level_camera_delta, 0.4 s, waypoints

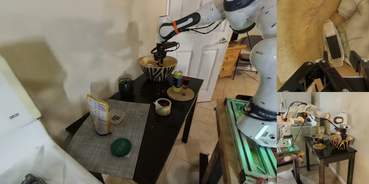R 165 391 1091, -2 100 3, -74 0 -67, 44. Camera 508, -2 52 85, 100 4 0

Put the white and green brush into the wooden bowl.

R480364463497499498501
